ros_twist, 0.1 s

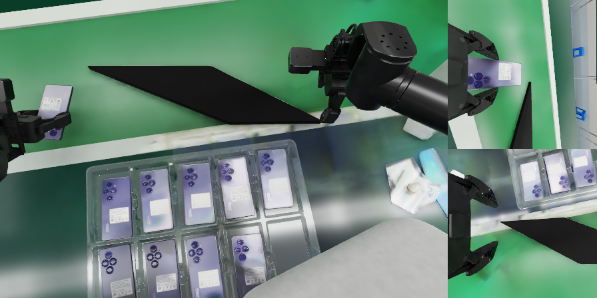R 509 -240 102, 1 3 -100, 98 -19 0, 92. L 616 485 62, 65 -14 -75, -21 -98 0, 79. Camera 169 72 878, 31 -5 -95, -15 -99 0

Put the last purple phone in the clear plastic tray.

right_twist: {linear: {x: -0.010, y: -0.022, z: 0.020}, angular: {x: 0.00, y: 0.00, z: 0.00}}
right_gripper: {position: 0.092}
left_twist: {linear: {x: -0.008, y: 0.002, z: 0.021}, angular: {x: 0.05, y: -0.02, z: -0.33}}
left_gripper: {position: 0.038}
